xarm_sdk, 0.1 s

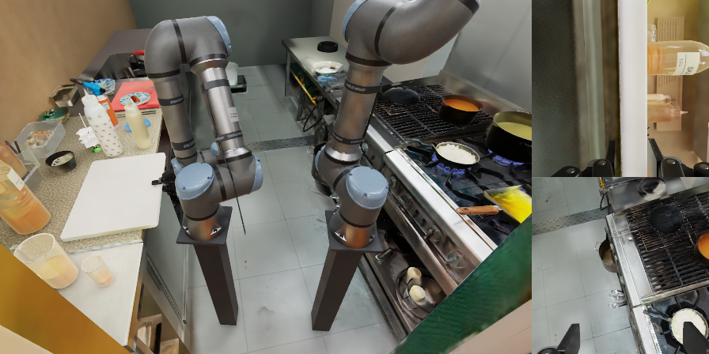R 378 -474 698, 48 2 -88, -1 -100 -3, 87. L 150 474 9, -26 97 0, 0 0 100, 31. Camera -564 3 728, 74 5 -67, 6 -100 -1
right.set_servo_cartesian([378.3, -473.7, 698.3, -178.1, -28.7, -1.3])
right.set_gripper_position(849)
left.set_servo_cartesian([150.0, 473.6, 9.3, 89.9, -0.1, -165.1])
left.set_gripper_position(302)

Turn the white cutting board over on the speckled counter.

right.set_gripper_position(850)
left.set_servo_cartesian([154.0, 463.3, 9.6, 89.8, 0.0, -165.1])
left.set_gripper_position(304)
